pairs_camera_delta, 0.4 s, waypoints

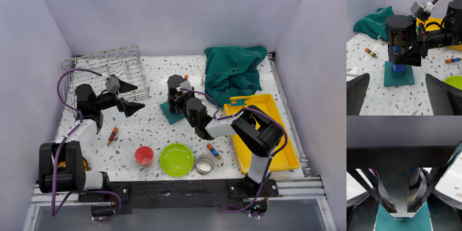R 11 -87 1009, -44 -70 57, 89 -40 21, 69. L -139 -77 882, 92 -34 20, 39 79 -47, 86. Camera 961, 0 -49 -87

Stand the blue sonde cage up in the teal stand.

R: position x=+1 y=+2 z=+3 rotation rx=-0.7 ry=+0.6 rz=-0.1 grip=+17 | L: position x=+0 y=+0 z=+0 rotation rx=-0.1 ry=+0.0 rz=+0.0
